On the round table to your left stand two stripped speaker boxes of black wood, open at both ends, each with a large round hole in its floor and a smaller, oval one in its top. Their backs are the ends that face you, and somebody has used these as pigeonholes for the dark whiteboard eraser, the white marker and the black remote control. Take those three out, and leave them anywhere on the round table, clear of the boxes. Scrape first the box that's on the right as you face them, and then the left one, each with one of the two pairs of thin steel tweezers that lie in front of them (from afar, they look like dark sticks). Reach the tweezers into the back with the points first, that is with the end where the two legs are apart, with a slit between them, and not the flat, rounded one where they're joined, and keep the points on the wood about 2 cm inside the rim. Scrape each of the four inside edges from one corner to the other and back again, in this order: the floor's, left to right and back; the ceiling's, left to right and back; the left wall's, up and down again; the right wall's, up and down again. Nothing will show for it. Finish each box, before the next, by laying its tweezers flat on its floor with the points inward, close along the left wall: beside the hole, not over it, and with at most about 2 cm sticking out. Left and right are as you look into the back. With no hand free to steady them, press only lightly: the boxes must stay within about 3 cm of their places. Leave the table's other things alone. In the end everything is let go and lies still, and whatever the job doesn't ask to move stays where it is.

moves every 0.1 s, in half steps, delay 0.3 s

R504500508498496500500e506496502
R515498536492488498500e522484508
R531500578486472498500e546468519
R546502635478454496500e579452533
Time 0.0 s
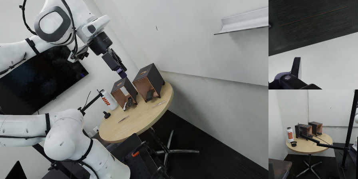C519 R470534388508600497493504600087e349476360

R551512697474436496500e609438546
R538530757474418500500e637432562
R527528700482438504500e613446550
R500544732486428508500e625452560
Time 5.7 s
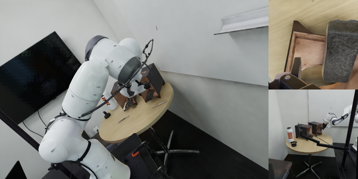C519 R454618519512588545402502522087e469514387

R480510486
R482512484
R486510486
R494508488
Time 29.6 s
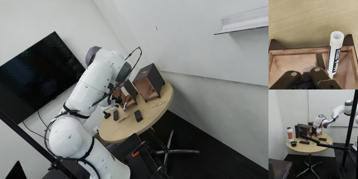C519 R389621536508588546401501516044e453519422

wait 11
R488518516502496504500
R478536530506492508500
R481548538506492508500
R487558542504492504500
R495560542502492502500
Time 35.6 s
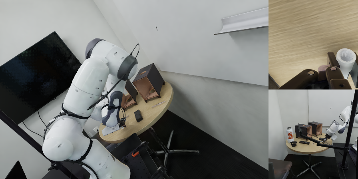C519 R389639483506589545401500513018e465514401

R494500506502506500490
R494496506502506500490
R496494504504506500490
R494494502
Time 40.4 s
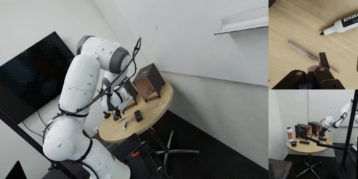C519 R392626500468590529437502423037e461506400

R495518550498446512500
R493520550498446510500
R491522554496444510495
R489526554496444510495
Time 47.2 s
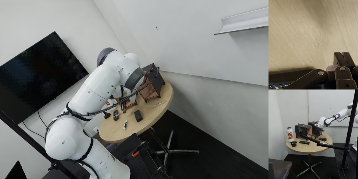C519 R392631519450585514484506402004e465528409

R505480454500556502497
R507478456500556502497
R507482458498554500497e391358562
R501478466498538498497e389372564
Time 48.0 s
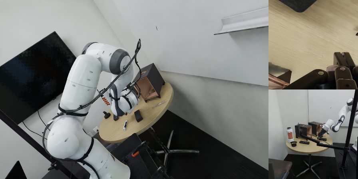C519 R396632510459580545432506427004e455509412

R513460462498564502497e340412524
R515476442494560502497
R519494426488554504497
R521504422486552506497
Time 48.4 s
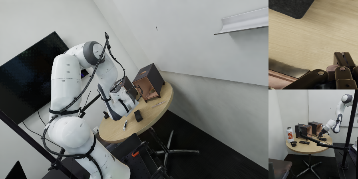C519 R399629512469578555416505446004e431495425

R525502428486550508497e513472464
R527500434486548510497e502472468
R539496443482546510497
R551494449480544510497
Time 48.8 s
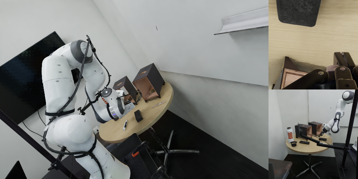C519 R406626508489579560403505476004e420488424

R557494457474538510497
R555498459466532515497
R553498465464528515497
R558498473464526515497
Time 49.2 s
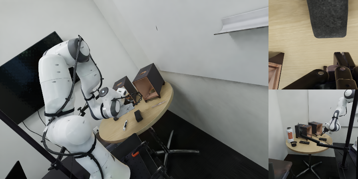C519 R416624505502581559400504499004e419485421

R556500479462526515497
R546506483462524515497
R524514502460518515497
R502522516460514515497
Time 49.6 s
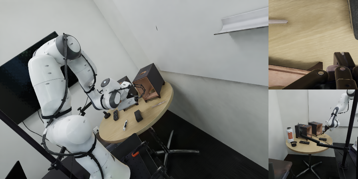C519 R432620502510588546401502517004e414478415

R488530518464510515497
R478538516466506513497
R480550508468502510497
R482558502470502508497
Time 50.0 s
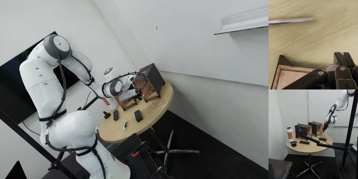C519 R441616506510594532403501526004e406476414

R484562498474502506497
R484560494474502504497
R484558488476500504497
R484556486476500504497
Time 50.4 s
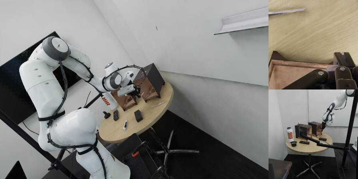C519 R440615511507597525404500527004e403477416

R484554486476500504497
R484554484476502504497
R484554478478502504497
R486554474480502502497
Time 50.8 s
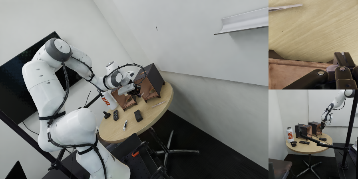C519 R440616514505598521404500527004e403479419

R488552468482500502497
R485552466482500502497
R485550466482500502497
R485550466482500502497
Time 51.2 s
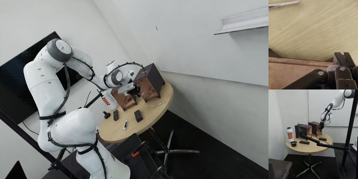C519 R440616516505598519404499527004e403480420

R490544474486502502497
R492530484492502502497
R494516494
R494502500
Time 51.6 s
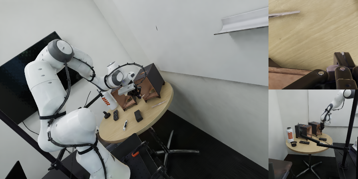C519 R439619513504599514404500527004e403481421

R494494502
R496492502
R498494498
R500494496
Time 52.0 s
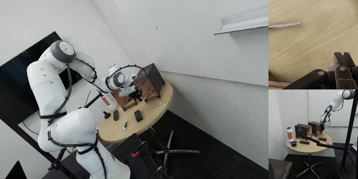C519 R438623512504599511404501528004e403482423

R500496496
R500496496
R500496496
R500494496
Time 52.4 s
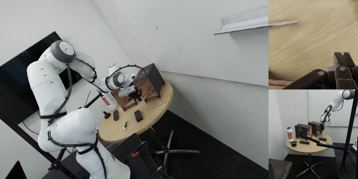C519 R438623513504599512404500528004e403482423

R500496496
R498496496
R498498494
R498500494
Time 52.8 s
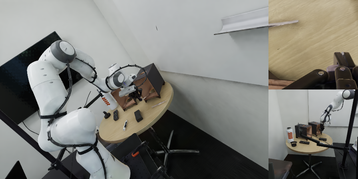C519 R438623513504599512404500528004e404482423

R498500494
R500500494
hold
hold
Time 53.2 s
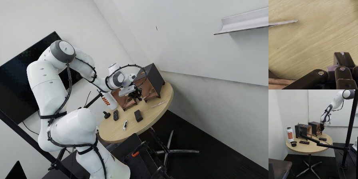C519 R438622513503599512404500528004e404482423

hold
hold
hold
R504500500502498502497
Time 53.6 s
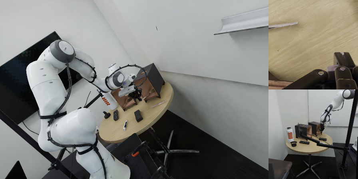C519 R438622512503599512404500528004e404482422

R508500498504498506497
R516496494512500514497
R522494490518500522497
R520492492516502518497
R520492492516502518497
R514492496516502516497
R508494498518502518497
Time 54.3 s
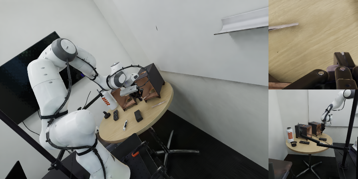C519 R440622511496599516404492528004e408481421

R508498498514502512497
R510498498514502512497
R510498498514502512497
R506498500512502510497
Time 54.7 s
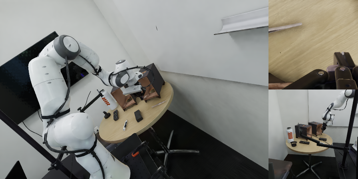C519 R442621509488597522405482528004e414480418

R508498500510502508497
R506500500508502506497
R500500502506502506497
hold
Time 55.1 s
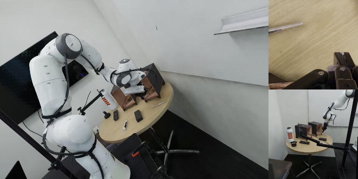C519 R444620508482595527407475526004e418480415

R496502504
R496502504
R496502504
R498502502
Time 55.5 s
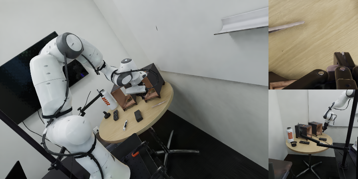C519 R445620508480593530407472526004e420480414

hold
hold
hold
hold
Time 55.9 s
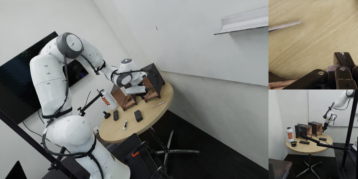C519 R444620508479593531408471526004e420480414

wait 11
Re472502514
Re446502527
Re421504537
R496494512e409506539
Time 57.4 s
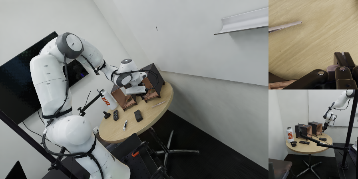C519 R444620508479593531408471526003e419480415

R496490514e405510539
R502494512e405518539
R508502506e407526541
R512506504e407534543
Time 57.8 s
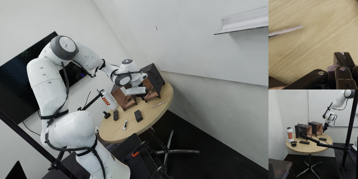C519 R444620507479593530408470527003e409480419

R512506504e407540543
R508502504e405544539
R504498506e405546535
R500496506e406548531
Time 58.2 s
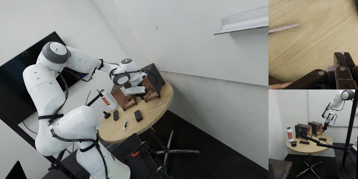C519 R443620508478593530408470526003e398482423

R498496504e410552527
Re414556525
Re418562523
R502498498e422566523
